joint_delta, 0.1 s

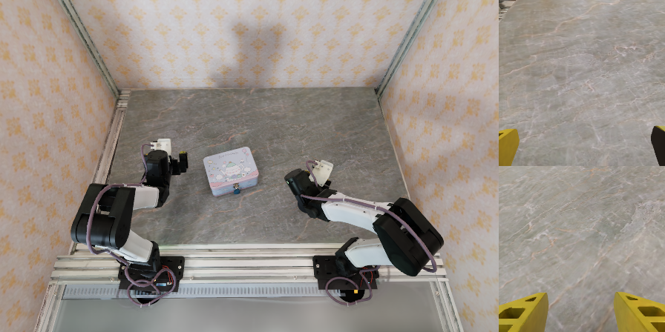R joints 39 76 26 -5 47 49, 287 -233 69, 76 -33 -56, -42 -91 -4, 43. L joints -4 87 23 36 -13 -3, 379 293 71, 88 11 -47, 9 -99 -7, 93. Camera -169 3 955, 49 -1 -87, -1 -100 0

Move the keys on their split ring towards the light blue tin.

R561550548329562696498
